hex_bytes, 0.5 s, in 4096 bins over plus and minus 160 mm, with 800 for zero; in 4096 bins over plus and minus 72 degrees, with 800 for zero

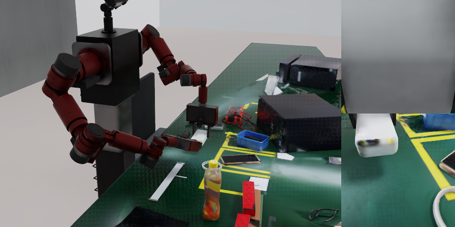R 93 763 1692, 50 38 78, 84 -1 -54, 78. L 153 790 1871, -1 100 -3, -93 0 36, 63. Camera 866, 0 34 94, 100 0 0

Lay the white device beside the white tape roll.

8DB7019C28B87D77C200080D7F27F87FA80183FB52
